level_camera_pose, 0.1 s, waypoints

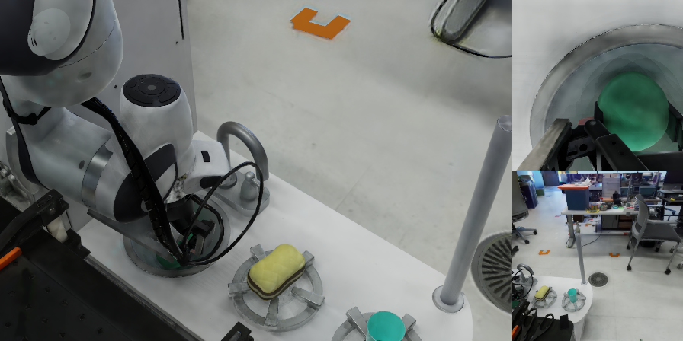R -126 901 643, -1 100 5, -86 -3 52, 54. Camera 878, 0 75 66, 100 0 0
R469725411499600505414497552054

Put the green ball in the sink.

R469725411499600504414497551020
